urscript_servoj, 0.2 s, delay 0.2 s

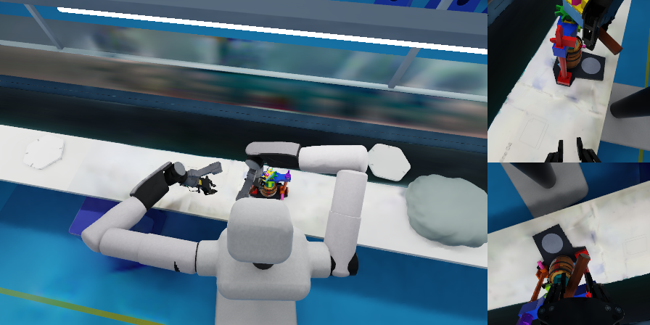R joints 118 10 -121 -97 33 8 64, 342 21 219, -1 0 -100, 46 89 0, 33. L joints -86 80 104 -114 -41 28 -47, 354 212 164, 12 -48 -87, -97 -24 -1, 23. Camera -113 34 1297, 47 3 -88, 2 -100 -2
servoj([2.0530, 0.1811, -2.1047, -1.6925, 0.5736, 0.1454, 1.1217]) # right
rq_move(134) # right
servoj([-1.4967, 1.3983, 1.8110, -1.9934, -0.7206, 0.4939, -0.8202]) # left
rq_move(172) # left

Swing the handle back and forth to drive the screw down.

servoj([2.0376, 0.1576, -2.1002, -1.6526, 0.5848, 0.1643, 1.1290]) # right
rq_move(135) # right
rq_move(171) # left
